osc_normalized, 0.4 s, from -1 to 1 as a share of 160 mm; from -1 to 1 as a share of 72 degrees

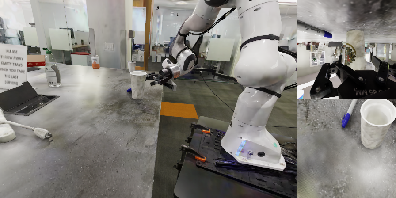R 510 -151 89, 54 80 -24, -83 56 0, 89. Camera 148 643 358, 36 -84 -39, -91 -42 5

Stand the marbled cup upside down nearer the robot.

[0.087, 0.126, -0.043, 0.000, 0.000, 0.000, -1.00]
